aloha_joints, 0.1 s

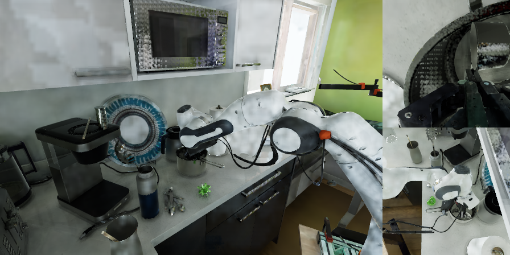R joints -12 43 -9 -74 -13 118 27, 691 -299 38, -7 -30 -95, 64 72 -28, 3. Camera 331 525 586, 41 -84 -36, -90 -43 -1
[-0.206, 0.745, -0.158, -1.294, -0.225, 2.057, 0.473, 0.03]

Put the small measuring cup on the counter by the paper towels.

[-0.201, 0.742, -0.156, -1.256, -0.224, 2.024, 0.473, 0.01]
